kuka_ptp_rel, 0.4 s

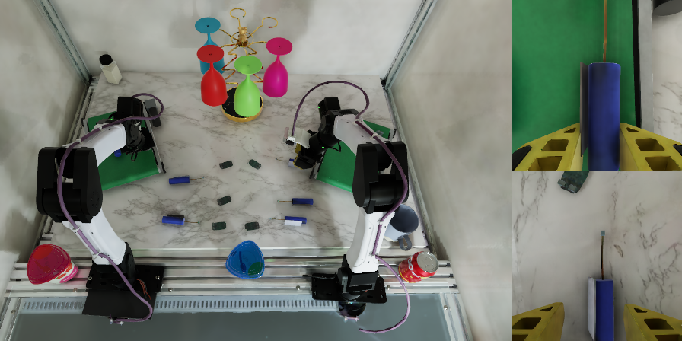R joints 10 115 83 -50 -28 -71, 388 -165 58, 6 49 -87, 99 -13 -1, 40. L joints 3 100 63 -27 -9 -18, 401 339 60, 42 15 -90, 36 -93 2, 22. Camera -175 -30 946, 49 0 -87, 4 -100 3

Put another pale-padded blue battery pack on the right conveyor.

R: GRIP(39.7)
L: PTP_REL {A1 -0.13, A2 0.15, A3 0.09, A4 -0.07, A5 -0.40, A6 -0.22}
L: GRIP(0.0)
